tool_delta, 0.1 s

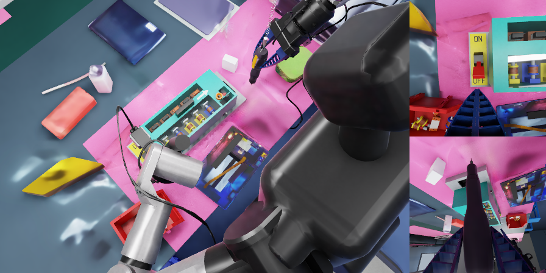R 163 935 570, -60 76 -25, 39 -1 -92, 42. L -143 1020 272, -26 93 27, 73 0 68, 0. Camera 1150, 0 94 33, 100 0 0

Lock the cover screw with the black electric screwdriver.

R500500500500500500458
